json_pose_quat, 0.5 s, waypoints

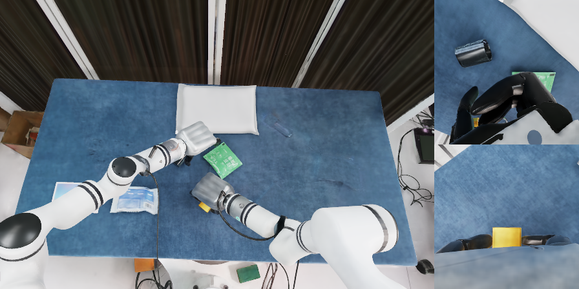R 360 44 33, -33 21 -92, 59 81 -3, 35, tips -16 94 119, -31 124 141, -33 83 89, -45 83 72, -61 80 64. L 511 70 60, -14 -10 -98, 65 -76 -2, 93, tips 4 74 139, 15 153 145, 23 84 90, 37 81 75, 53 79 68. Camera 199 32 885, 39 -1 -92, 4 -100 3
{"right": {"position": [0.360, 0.044, 0.033], "rotation": [0.193, -0.304, -0.931, -0.049], "gripper": 0.035, "thumb": [-0.016, 0.094, 0.119], "index": [-0.031, 0.124, 0.141], "middle": [-0.033, 0.083, 0.089], "ring": [-0.045, 0.083, 0.072], "little": [-0.061, 0.080, 0.064]}, "left": {"position": [0.511, 0.070, 0.060], "rotation": [0.021, 0.934, 0.347, -0.084], "gripper": 0.093, "thumb": [0.004, 0.074, 0.139], "index": [0.015, 0.153, 0.145], "middle": [0.023, 0.084, 0.090], "ring": [0.037, 0.081, 0.075], "little": [0.053, 0.079, 0.068]}}

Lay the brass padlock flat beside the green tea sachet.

{"right": {"position": [0.346, 0.005, 0.031], "rotation": [0.165, -0.015, -0.985, 0.038], "gripper": 0.000, "index": [-0.031, 0.123, 0.141]}, "left": {"gripper": 0.098}}
